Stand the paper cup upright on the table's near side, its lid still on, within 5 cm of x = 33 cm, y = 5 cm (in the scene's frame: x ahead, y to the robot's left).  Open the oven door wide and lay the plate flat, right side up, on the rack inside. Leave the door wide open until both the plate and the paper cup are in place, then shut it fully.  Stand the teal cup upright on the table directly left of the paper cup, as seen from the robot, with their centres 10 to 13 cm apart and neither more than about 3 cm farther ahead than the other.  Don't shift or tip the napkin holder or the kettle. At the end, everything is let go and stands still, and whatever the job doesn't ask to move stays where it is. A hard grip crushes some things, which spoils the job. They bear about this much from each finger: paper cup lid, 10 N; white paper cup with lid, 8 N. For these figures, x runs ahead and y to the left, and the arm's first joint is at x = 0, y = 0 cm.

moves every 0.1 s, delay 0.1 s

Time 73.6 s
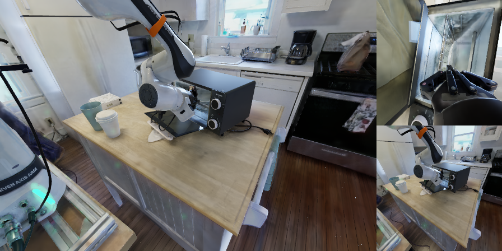C532 R507578425543542580521409537006e414456351

R502496502501500499506
R503496502
R503496502
R503496502
R503496502
R503496502
R503496502
R502497502
R496495492
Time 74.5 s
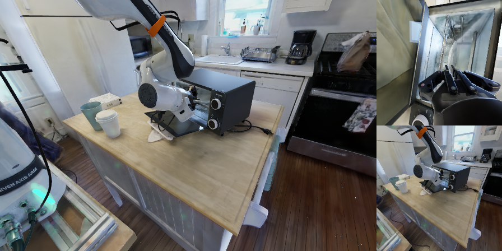C532 R507578425543542580521409537014e414456351

R491494481
R484493470
R480492461501500500500
R476492454502498503500
R474492451502497505500
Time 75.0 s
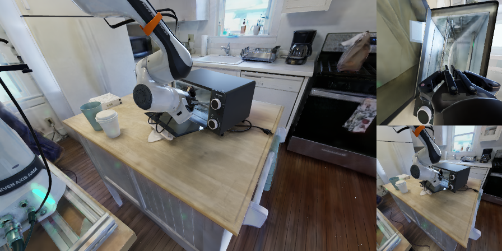C532 R505577419544542579520409537014e412454348

R475493454502497507500
R474494455503497509500
R473494455503497510500
R472495454503497511500
R477496463503498509500
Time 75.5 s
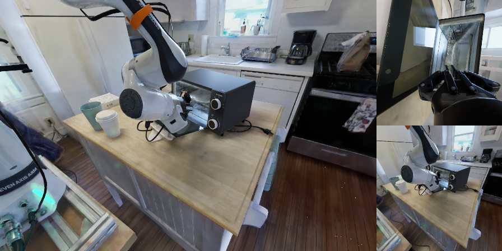C532 R498576402537545581525411538014e408449339

R477496463503498510500
R475497461503497511500
R474497457503497512500
R479497463503498510500
R480500463503498510500
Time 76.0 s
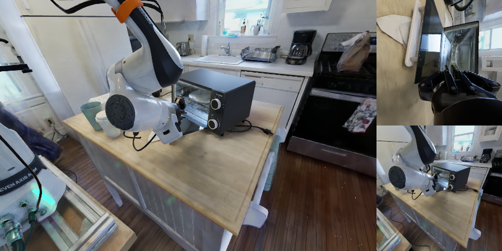C532 R491576388529548583532414539014e406446332

R479505462503498510500
R478509458502498511500
R482508465502499510500
R484513466502498510486
R484518467502498510486
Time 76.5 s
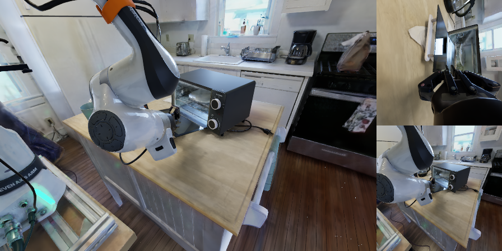C532 R485578374522549584538416539012e406446327

R485526463502498511490
R488524470502498509500
R491530479501498509500
R495534488501498508500
R499534505500498507500
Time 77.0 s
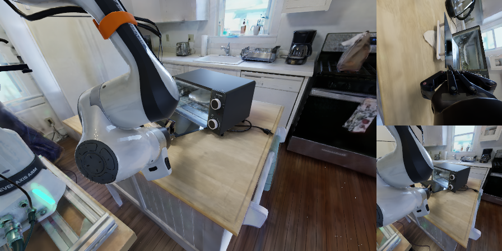C532 R480585364517549585545419538000e412448327

R503533517500498505500
R506530525500498503500
R508527530
R506521521
R506515512
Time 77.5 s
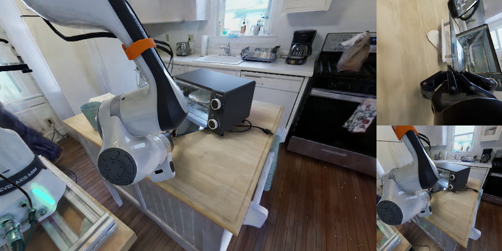C532 R480594372512550586546421539000e419453332

R509497507499501501500
R510482505499502502500
R514464507497504503500
R518448511496504503500
R523436517496504503500
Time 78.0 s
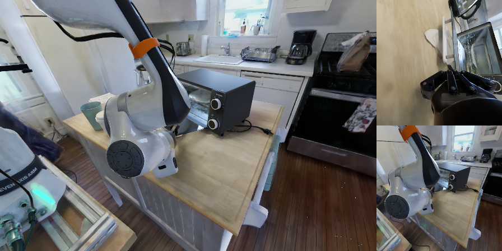C532 R482591374512553584548423542000e416451332

R525431521496505503500
R529435524496505503500
R531442526496505504500
R534451529496504504500
R538459531495504505500
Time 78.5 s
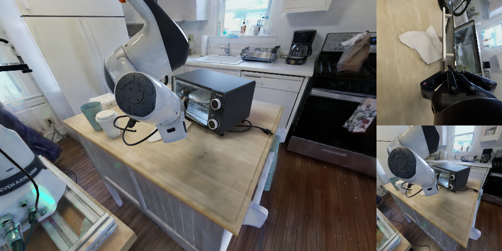C532 R492571382514557581550425543000e403445327

R540469531495504505500
R541477531494504505500
R535486526495503504500
R535495524495503504500
R535502523495503504500
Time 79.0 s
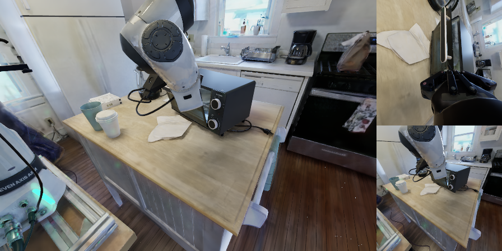C532 R503557393515560578553428545000e401444329

R534507522495503504500
R534509521495503504500
R532510520495503504500
R531511519495502504500
R524511513496502503500
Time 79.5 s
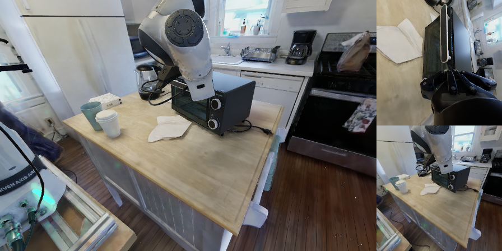C532 R513556401515563577555430546000e406447334

R517511508497502503500
R512510504497502502500
R512508504498502502500
R510500497498502502500
R509493490498502502500
